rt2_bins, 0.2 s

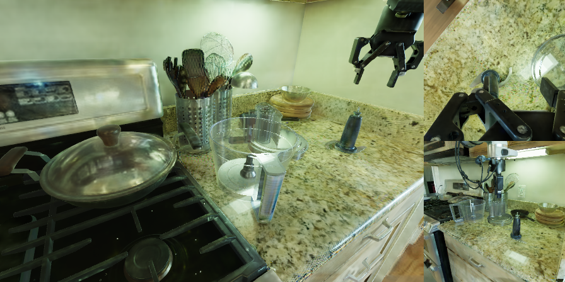R 476 -95 239, 5 3 -100, 68 73 6, 71. Camera 195 503 346, 79 -41 -45, -46 -89 0

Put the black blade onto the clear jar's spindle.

0 134 117 120 129 130 112 52
